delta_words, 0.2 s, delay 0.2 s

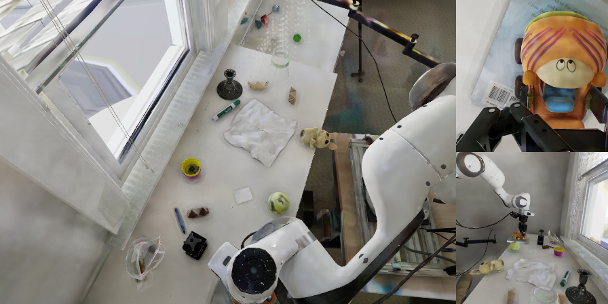R 44 856 47, 1 100 -3, 11 -3 -99, 65. Camera 915, 0 89 45, 100 0 0

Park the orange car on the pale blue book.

R left 11 down 3 away 3 tipaway 1 cw 1 tipleft 1 open 22
